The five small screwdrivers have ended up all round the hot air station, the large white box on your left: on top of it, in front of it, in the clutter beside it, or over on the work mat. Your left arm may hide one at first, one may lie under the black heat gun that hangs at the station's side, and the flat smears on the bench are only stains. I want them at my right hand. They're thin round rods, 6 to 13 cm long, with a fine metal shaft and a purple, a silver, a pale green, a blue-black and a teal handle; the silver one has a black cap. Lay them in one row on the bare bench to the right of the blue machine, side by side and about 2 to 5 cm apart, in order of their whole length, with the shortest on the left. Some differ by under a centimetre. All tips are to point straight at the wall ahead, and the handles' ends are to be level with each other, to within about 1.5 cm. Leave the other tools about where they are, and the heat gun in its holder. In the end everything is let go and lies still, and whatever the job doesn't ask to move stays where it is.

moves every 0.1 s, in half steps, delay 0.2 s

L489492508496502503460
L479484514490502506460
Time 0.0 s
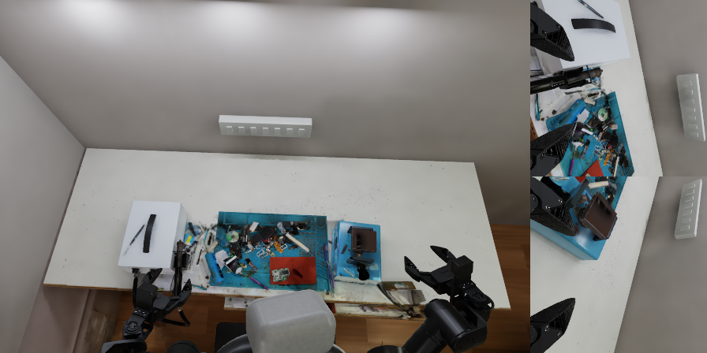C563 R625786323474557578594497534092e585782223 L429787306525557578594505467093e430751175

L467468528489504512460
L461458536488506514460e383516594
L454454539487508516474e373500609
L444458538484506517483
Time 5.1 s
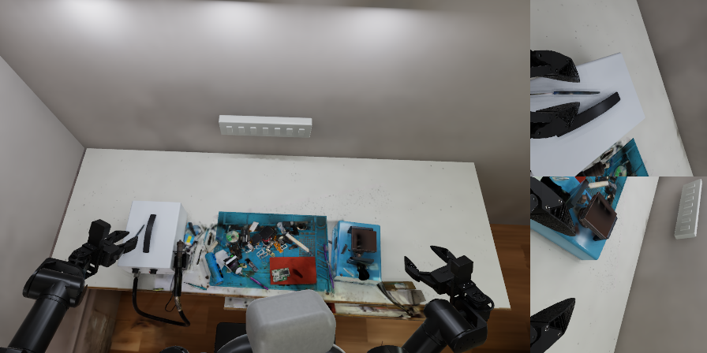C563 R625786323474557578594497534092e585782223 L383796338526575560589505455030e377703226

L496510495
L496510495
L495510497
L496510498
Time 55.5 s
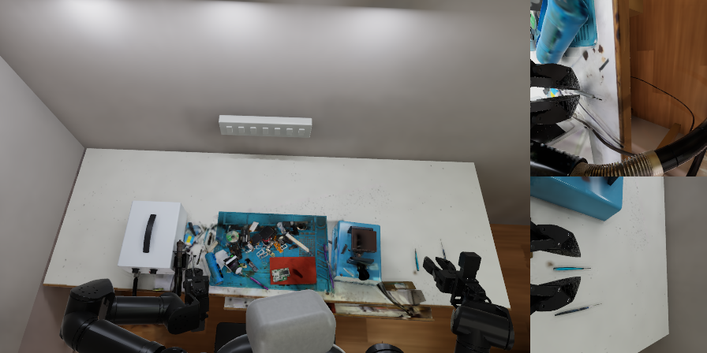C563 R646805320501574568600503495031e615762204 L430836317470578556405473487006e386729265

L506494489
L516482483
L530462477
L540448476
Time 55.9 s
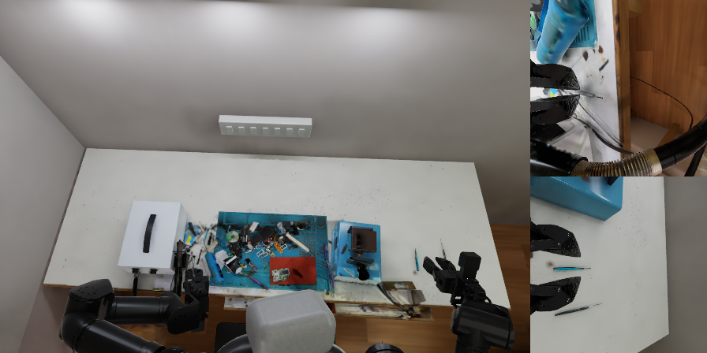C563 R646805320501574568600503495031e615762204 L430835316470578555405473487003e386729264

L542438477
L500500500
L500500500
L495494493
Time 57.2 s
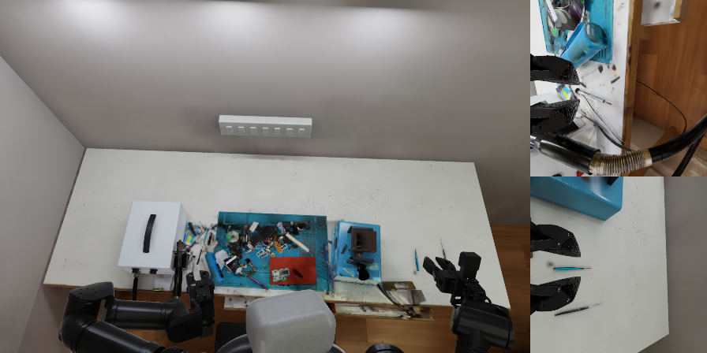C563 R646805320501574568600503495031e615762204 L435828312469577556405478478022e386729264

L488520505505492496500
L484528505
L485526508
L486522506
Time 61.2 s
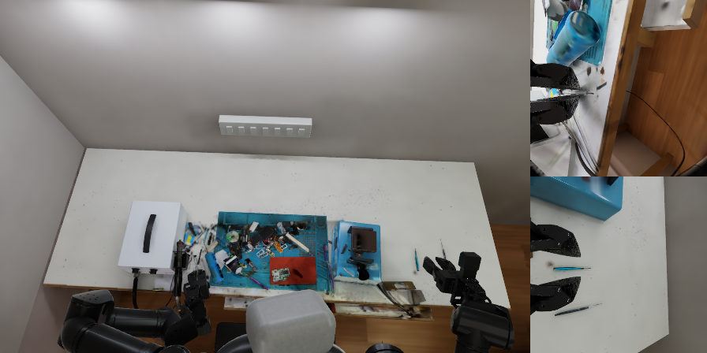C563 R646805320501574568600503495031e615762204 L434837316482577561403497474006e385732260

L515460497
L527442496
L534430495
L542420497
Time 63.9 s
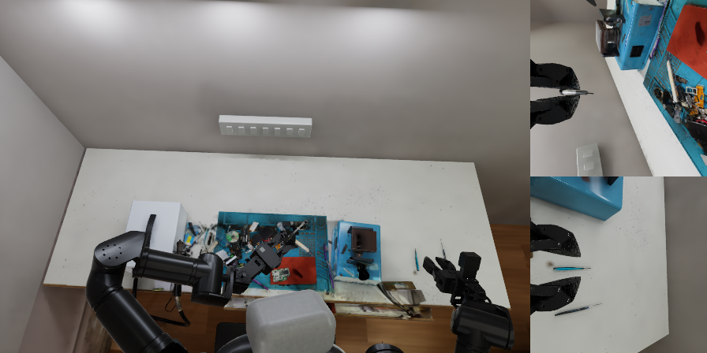C563 R646805320501574568600503495031e615762204 L529775332568540562440481578006e407712293

L592468445554570556495e619368522
L557486460550556556495e610380501
L531494480542540549495e592402488
L515494497532526537495e570428483
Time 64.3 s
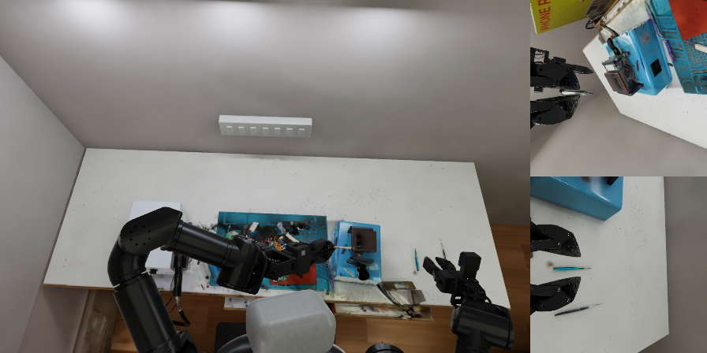C563 R646805320501574568600503495031e615762204 L555765318579551533506440579006e430687302

L508496502520514522495e543456487
L503498504509506509495e519482494
hold
L500500504
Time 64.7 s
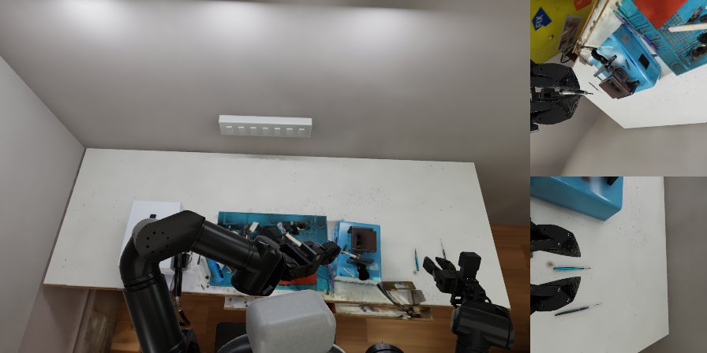C563 R646805320501574568600503495031e615762204 L558765316572562531533430564006e442674300

hold
hold
hold
hold
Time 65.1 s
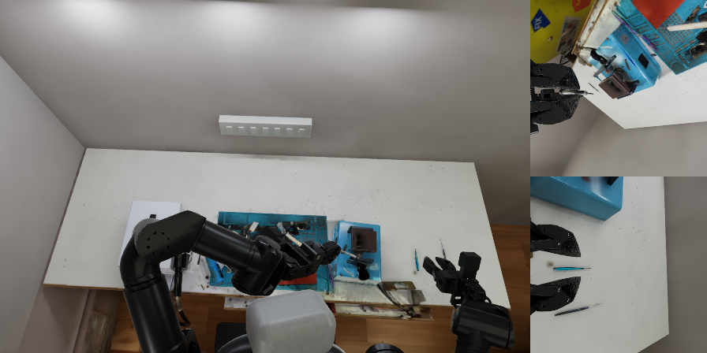C563 R646805320501574568600503495031e615761204 L558765317572563531534430563006e443673300

hold
R478472520504488500500e513490505
R417402558515460501500e541466517
R333326582524424501500e571436533
R267294556525400500500e584410546
R243316498517394498500e580400551
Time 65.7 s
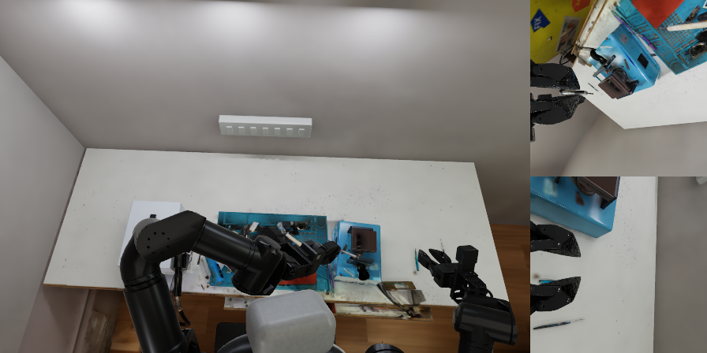C563 R633792327485569571599505516031e620757207 L558765317571563531534430563006e443673300

R276372450505406496500e561408548
R359432446498438495500e537438533
R445474476499476497500e515474515
R491494495
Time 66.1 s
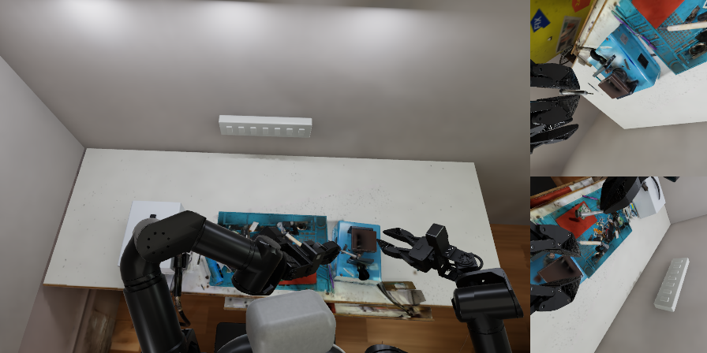C563 R587760325441563551567502575031e634740215 L558765317571563531534430563006e443673300

hold
hold
hold
R460506486498480499500e508484511
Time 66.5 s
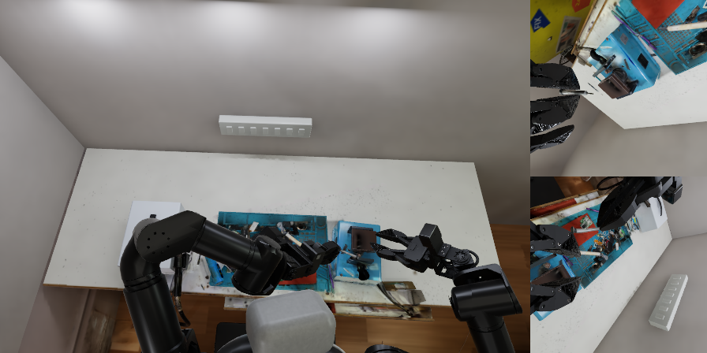C563 R583758323438563547562502579031e636736217 L558765317571563531534430563006e443673300

R392522448493446496500e521454529
R382532427488440496500e523446534
R437524451492468498500e511470517
R487510486496494500500
hold
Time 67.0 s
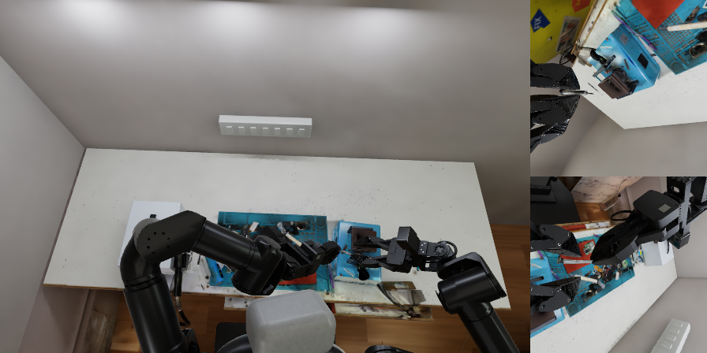C563 R566761314428565525536504593031e639730221 L558765317571563531534430563006e443673300

hold
hold
hold
R499504502500500500494
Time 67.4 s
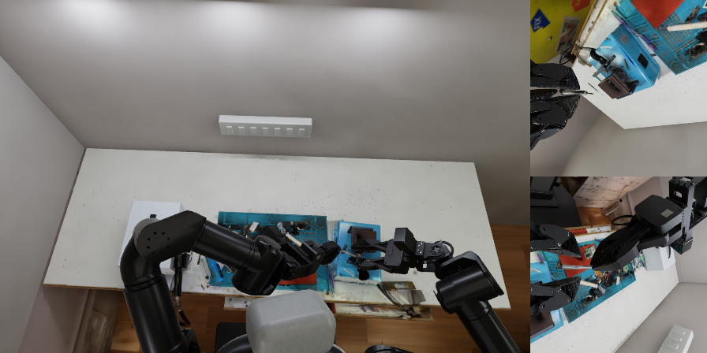C563 R565762313428566523535505594031e639729222 L558765317571563531534430563006e443673300

R496506503500500500494
R495508502500500500495
R495508502
R496508500
R496508500
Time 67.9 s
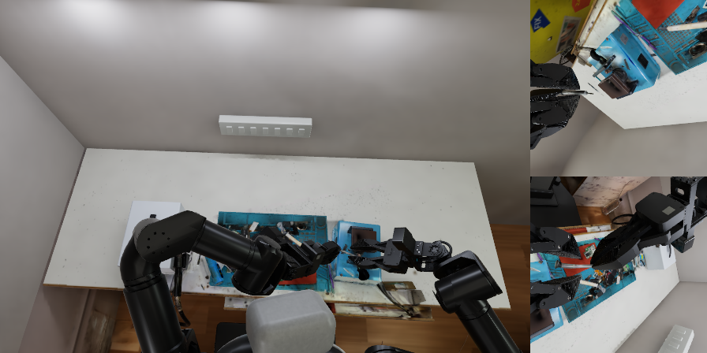C563 R565763314428566523535505593026e639729222 L558765317571563531534430563006e443673300

R495510502
R495510502
R495510502
R497508501
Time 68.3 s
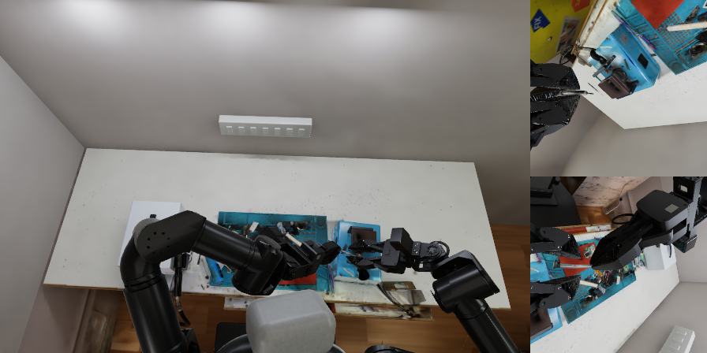C563 R564765314428566523535505593026e639729222 L558765317571563531534430563006e443673300

R498504499500498500474
R498502499500500500474
R498504499500500500481
R500504500500500500494
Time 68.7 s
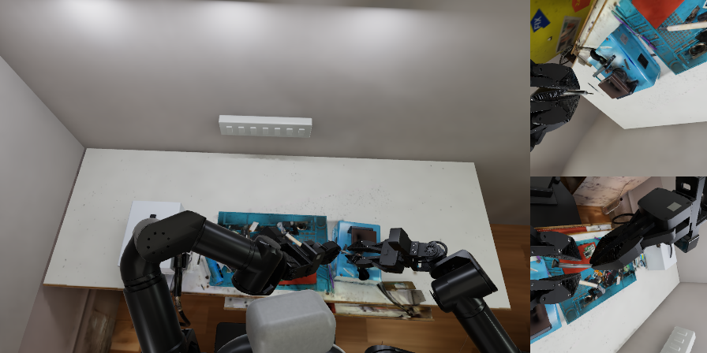C563 R563766314428565523535505594012e639729222 L558765317571563531534430563006e443673300

R500502500500500500494
R500502500500500500494
hold
L501498498500500500524
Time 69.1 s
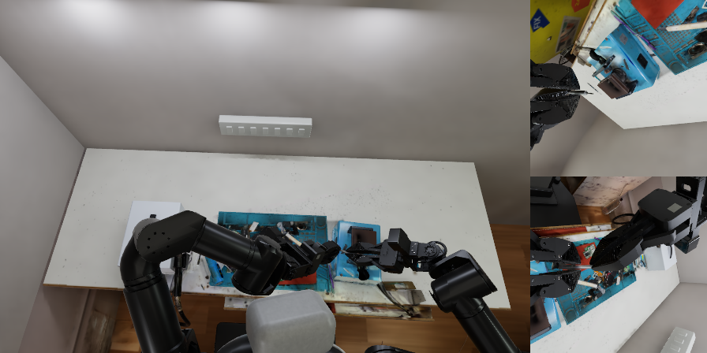C563 R563766314428565523534505594006e639729222 L558765317571563531534430563006e443673300

L501498498500500500524
L492486489500500500520
L482476479500500500508
L482454479e466482482
L483442484e464478479
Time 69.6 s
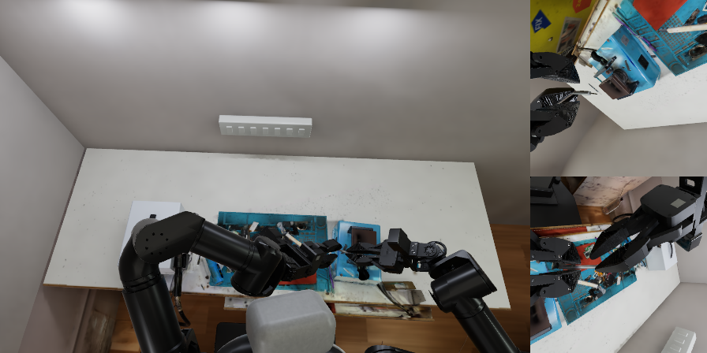C563 R563766314428566523535505594006e639729222 L557763315571563531534431563028e442672299

L493458492
L498482499
hold
hold
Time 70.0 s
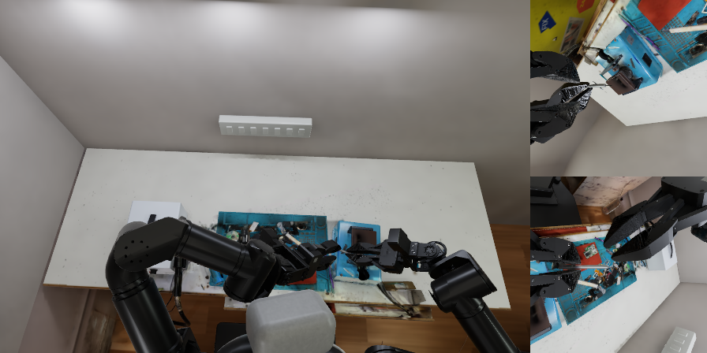C563 R563766314428566523535505594006e639729222 L554755312572563531534430563029e436669296

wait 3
R515502515502506501494e499506497
R557510555506524501494e494520490
R617528600510548503494e486540484
R677550623510568503494e476558476
R729580614506582501494e468570474
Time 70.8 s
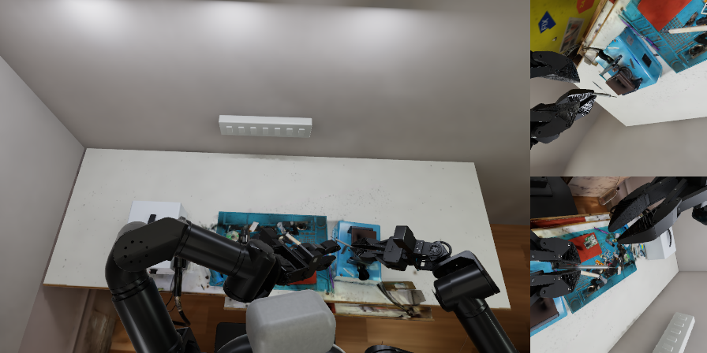C563 R571768322431564534546502589006e638732221 L554755313571563531534430563029e436668295

R763614579501588498494e460576472
R772652528494590499494e451578472
R753682475485584499494e447576477
R712694431480574499494e446568483
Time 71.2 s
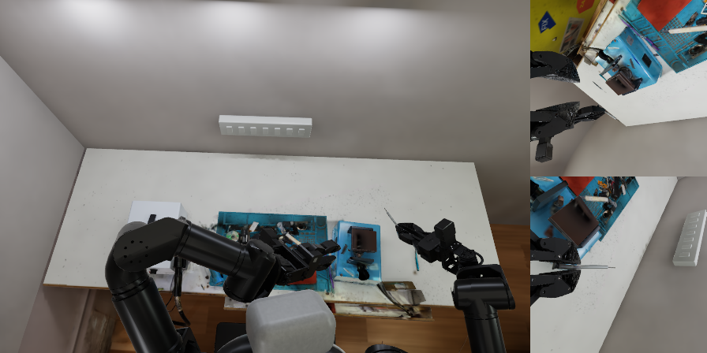C563 R619786342463563569587498549006e631746216 L554755313571563531534430563029e436668295

R658682409479562498494e450556487
R606650411480546499494e460542490
R553592442487526500494e476526499
R518534478496510500494e490510502
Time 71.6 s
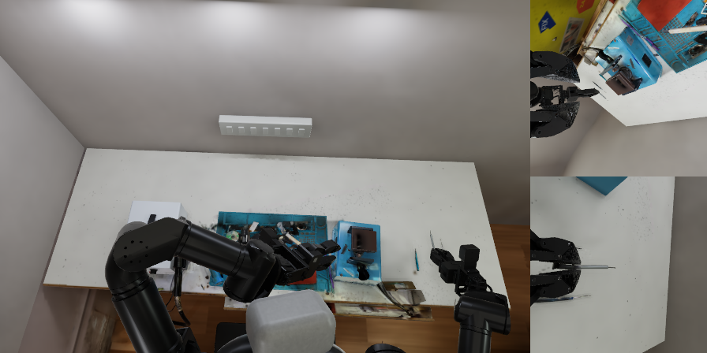C563 R659823329500572569600498501006e621758212 L554755313571563531534430563029e436668295

R504504497
hold
hold
hold
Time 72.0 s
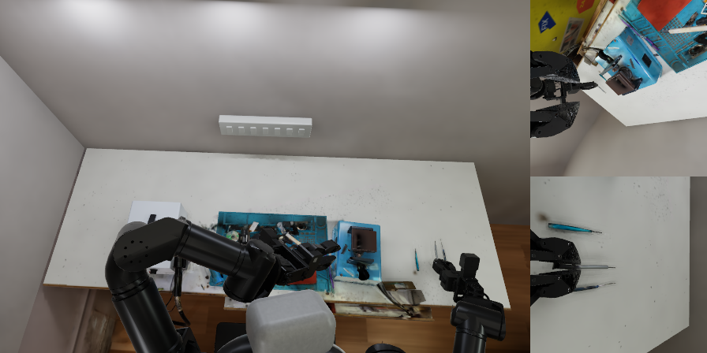C563 R664831324506575566600498493006e618761211 L554755313571563531534430563029e436668295

R500512500
R500524500
R498530499
R500522500
R500514500
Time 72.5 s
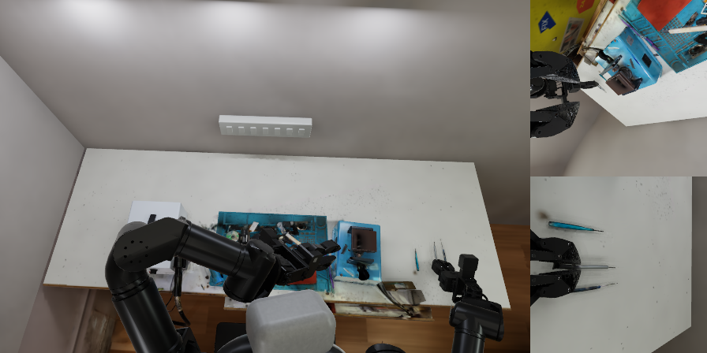C563 R664834324506575566600498493006e618762212 L554755313571563531534430563029e436668295

R502506501500498500514
R500502500500498500513
R502500501498500499511
R501498503
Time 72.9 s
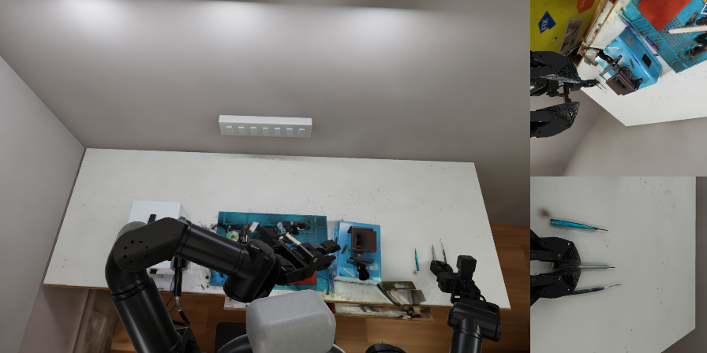C563 R664837324505575566600499494010e618762212 L554755313571563531534430563029e436668295

R501466503
R501438503
R504402505501500498514
R504388502501500498514
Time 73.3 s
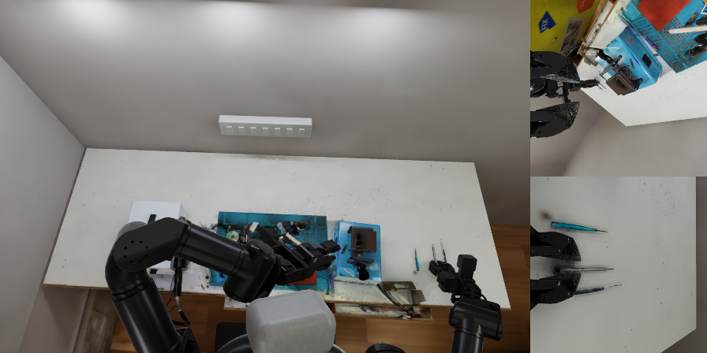C563 R663833323505576565600499493018e618761212 L554755313571563531534430563029e436668295

R504374505504498497511
R504376502
R504424502
R503472504
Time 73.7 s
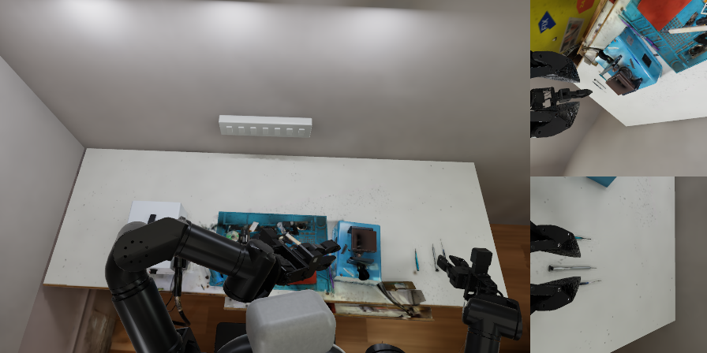C563 R663812323505575566600499494030e622757210 L554755313571563531534430563029e436668295

R499504497
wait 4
L497502501498498499500e497502501
L494502503493492496500e489510503
L486504509483486493500e474522507
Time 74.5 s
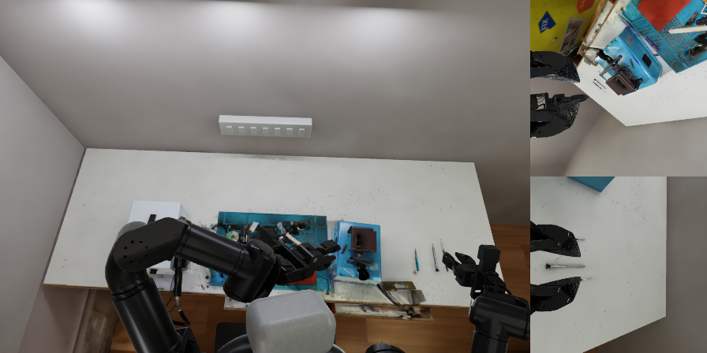C563 R664805324505575566600498494031e624755210 L554755313571563531534430563029e436669296

L477508513474480489500e460536508
L469510520467472485500e446546508
L459514526459466483500e438558506
L451520529453460482500e428568500
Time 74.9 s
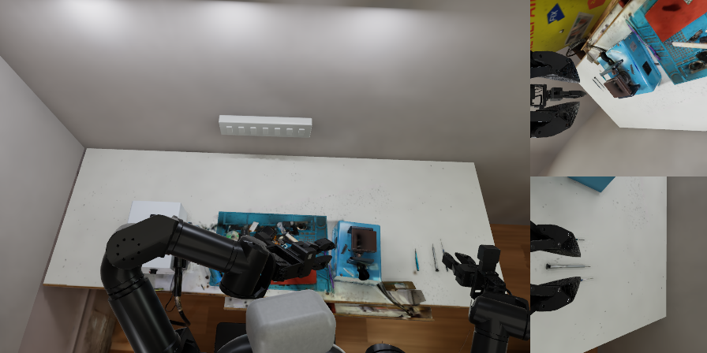C563 R664805324505575566600498494031e624755210 L550757314571564530523439576029e430674296

L441528530447454481500e422578493
L431536527441450478500e414584482
L419544525437444478500e410588469
L409554522432440480500e410590453
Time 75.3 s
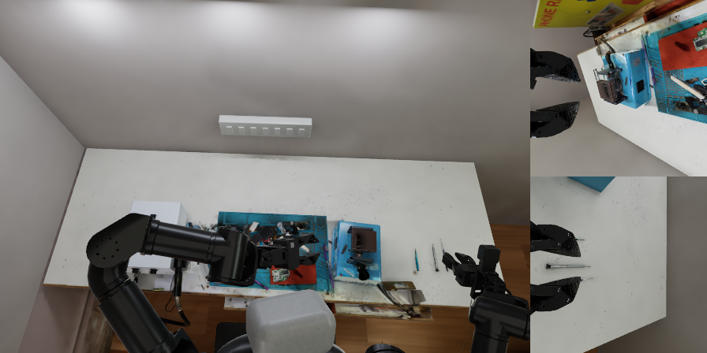C563 R664805324505575566600498494031e624755210 L539762318570565528491469595029e415687295

L399560517429438481500e411588437
L388568511429434481500e413580420
L378574499428432482500e417570404
L373576488427430484500e426558391
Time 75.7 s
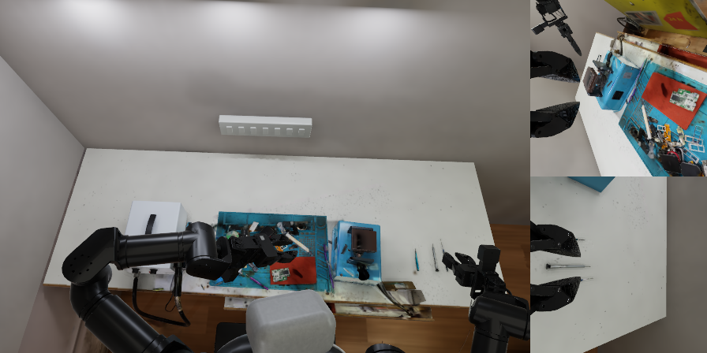C563 R664805324505575566600498494031e624755210 L521772321569568524451520585029e398704285

L366576479426428486500e434544380
L360576469430428488500e444524374
L353572461430428491500e456504369
L351566449434428492500e467486370
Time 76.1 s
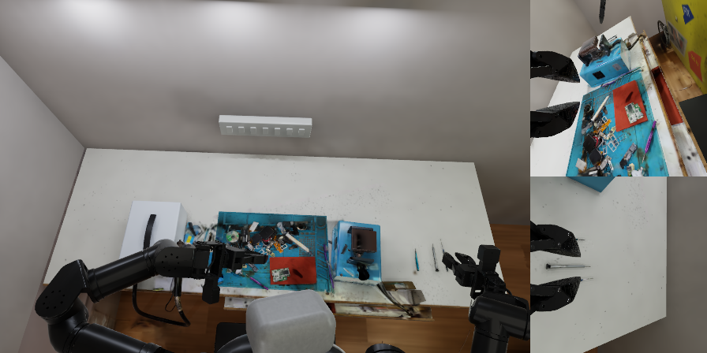C563 R664805324505575566600498494031e624755210 L496786316567572519426560531029e383714263

L352558442439430495500e478470373
L354550434441432496500e490456382
L357540432446434499500e499444394
L360530431452438502500e509434405
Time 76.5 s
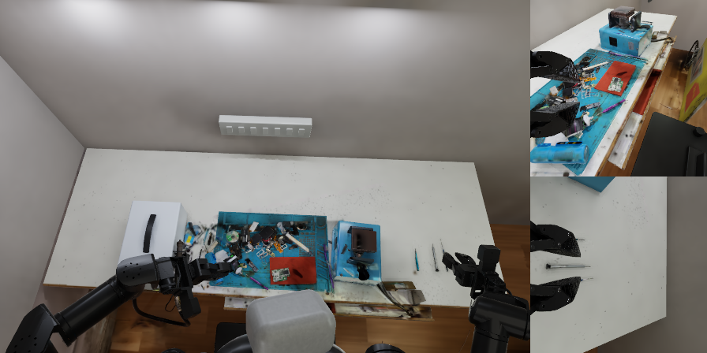C563 R664805324505575566600498494031e624755210 L468797305563576517432564464029e377711238

L369518431457442505500e517430421
L378510436461448505500e521428434
L392504439468454506500e525432448
L404498445474460507500e526436459
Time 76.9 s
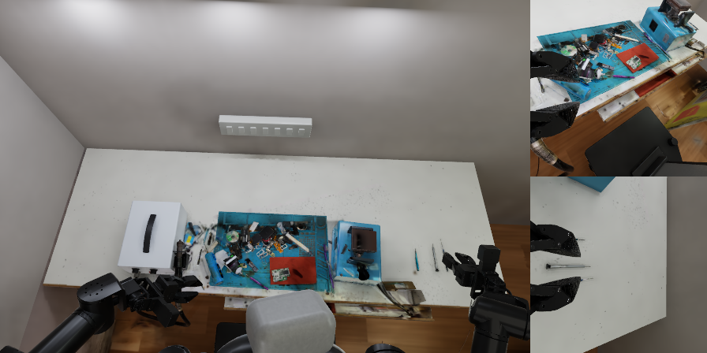C563 R664805324505575566600498494031e624755210 L442801292557581516458545421029e379699220

L419494453477466506500e526442468
L432494462481472506500e522454480
L450496471488480505500e516466486
L469498481493490505500e511480492
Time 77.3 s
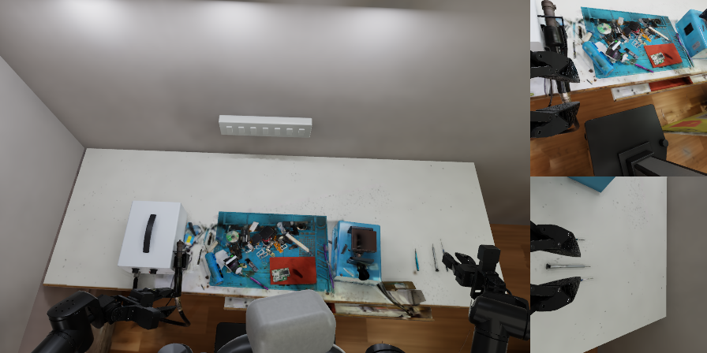C563 R664805324505575566600498494031e624755210 L426800282550585516481529406029e384687212

L486500493496496503500e504492497
L495502497
L497502496
L497502496
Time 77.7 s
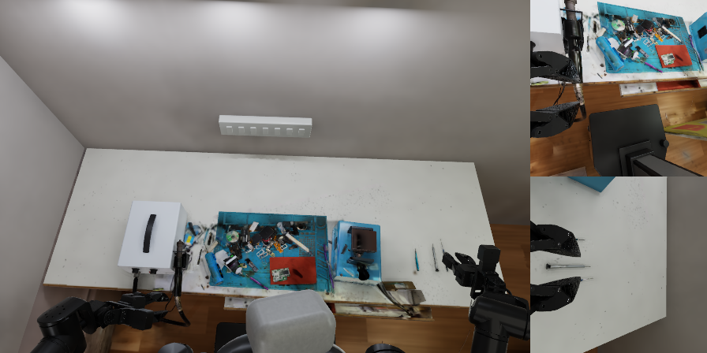C563 R664805324505575566600498494031e624755210 L421799280548586516487525404029e386683210

L496502498
L497504496
L496502498
hold
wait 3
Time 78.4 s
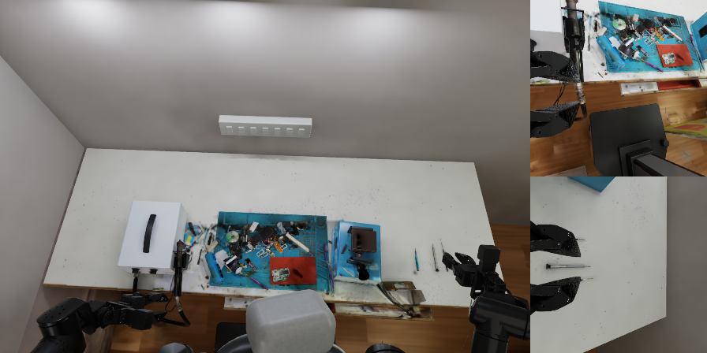C563 R664805324505575566600498494031e624755210 L420800279547587516487525404029e385683211

L493508505500498500500e496504507
L474526520497494501500e485518524
L449552537493488501500e474536545
L431574550492482503500e467552562
L424590555491480504500e469564572
L429596553489480503500e473570574
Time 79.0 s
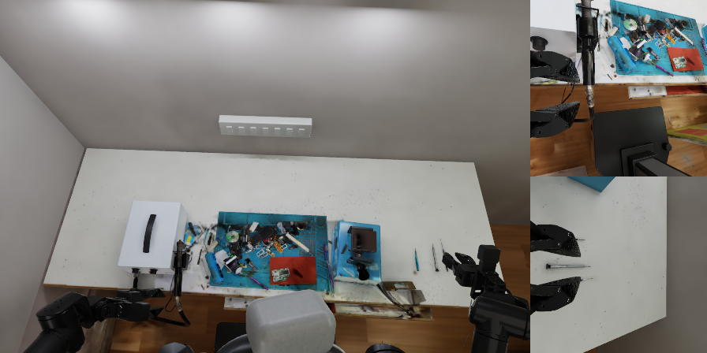C563 R664805324505575566600498494031e624755210 L413807285546587516493522403029e382688217

L440592550491482504500e480570568
L455576538494486503500e490558553
L474550523495492502500e495538536
L486522509e499518515
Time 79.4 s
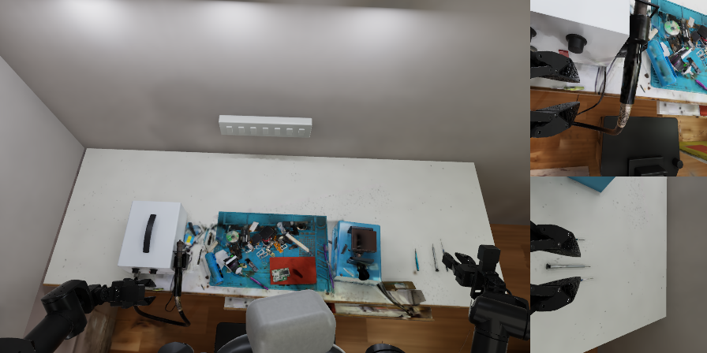C563 R664805324505575566600498494031e624755210 L400824295542589516505515401029e377700229

L495506504
L497500501
hold
hold
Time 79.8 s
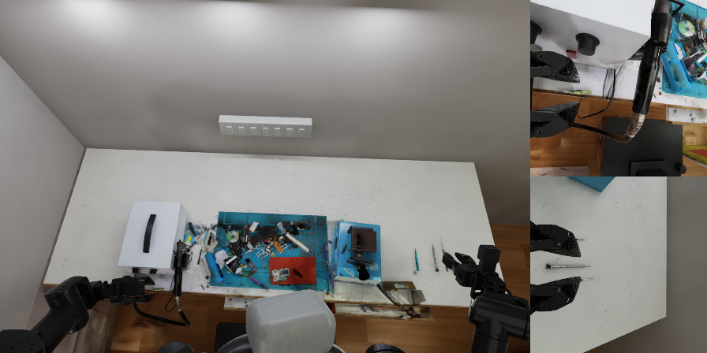C563 R664805324505575566600498494031e624755210 L398829297541590515508513401029e377705233

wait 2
L500514504502500501494
L501526507500500500494
L503528506500500500495
L501522503
L497520501
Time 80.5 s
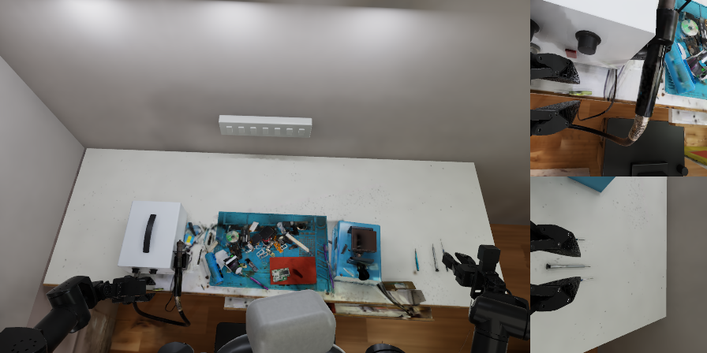C563 R664805324505575566600498494031e624755210 L398831298541590516508514401025e377706235

L497516501
L500514500
L500512500
L498510499
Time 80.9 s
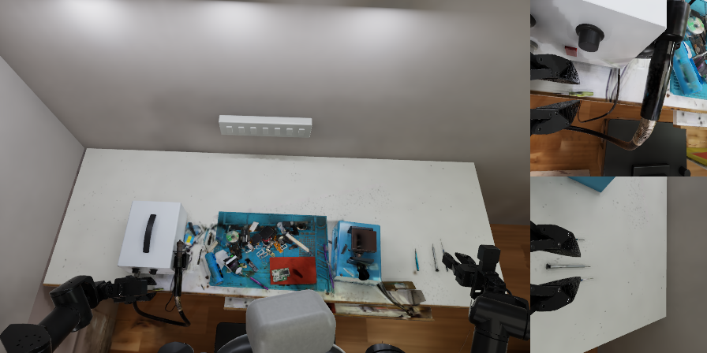C563 R664805324505575566600498494031e624755210 L397835299541590516508514401024e377709237

L500506500500500500494
L501504498500500500494
L501504498498500499491
L503506499498500499493
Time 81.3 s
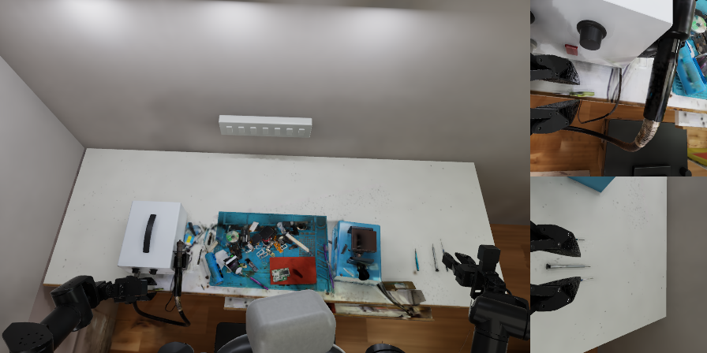C563 R664805324505575566600498494031e624755210 L397836299541590516508514401021e377710237

L503506499500500500483
L503506499500500500486
L501506498500500500492
L501506498500500500493
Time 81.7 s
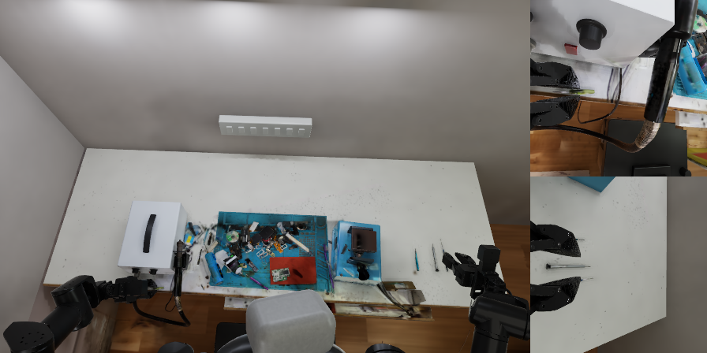C563 R664805324505575566600498494031e624755210 L397837299541590516508514401008e377710238

L501504498500500500493
L502504496498500499493
L500504496
L500504496
L500504496
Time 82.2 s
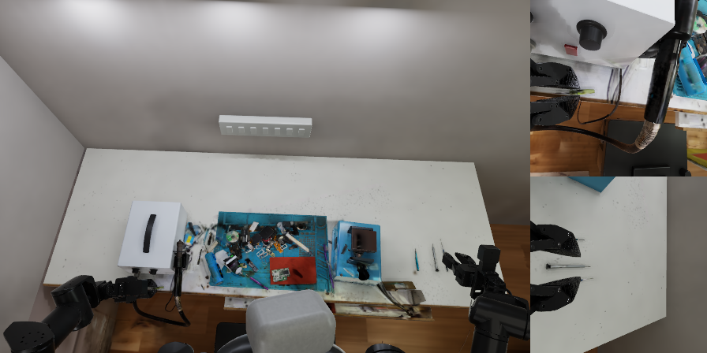C563 R664805324505575566600498494031e624755210 L397837299541590516508514401008e377711238

L500504496
L500504496
L500504496
L500504496
L500504496
L501490498
L500476500
L500454504
L501442507
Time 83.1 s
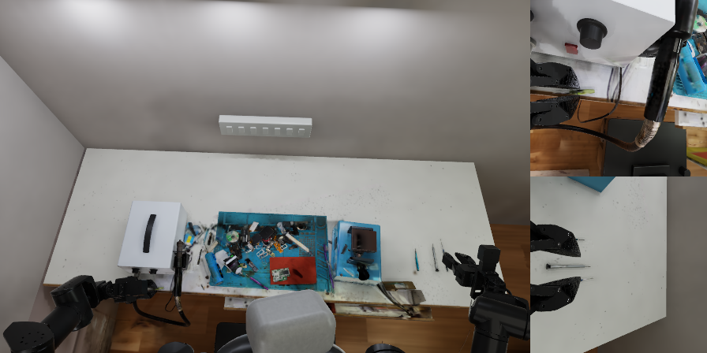C563 R664805324505575566600498494031e624755210 L397836298541590515508513401008e377710237

L506428505
L511418506
L523414508
L530416507
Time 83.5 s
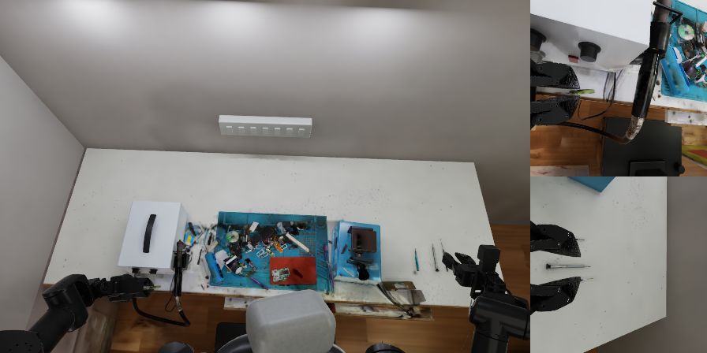C563 R664805324505575566600498494031e624755210 L397824298541590515508513401008e377703232

L546416506
L553418507
L567420506
L575422508
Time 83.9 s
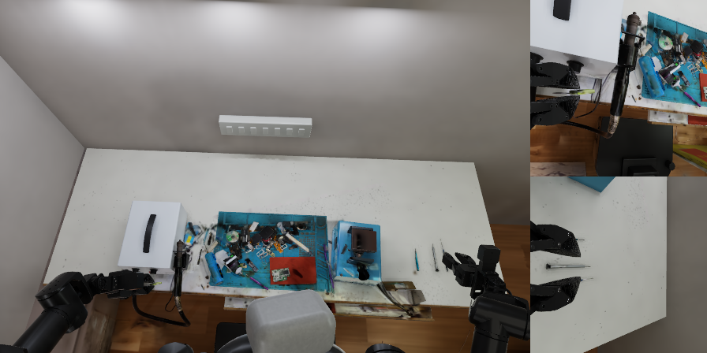C563 R664805324505575566600498494031e624755210 L404809299541590515509513401008e379694224

L589424506
L598426506
L563454504
L524480501
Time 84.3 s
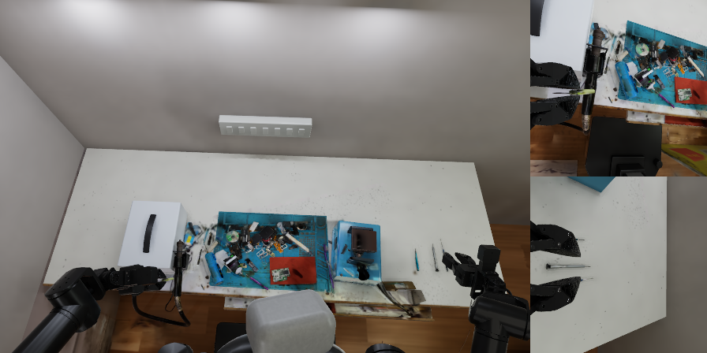C563 R664805324505575566600498494031e624755210 L419794300541590516510513401008e382687219

hold
hold
hold
hold
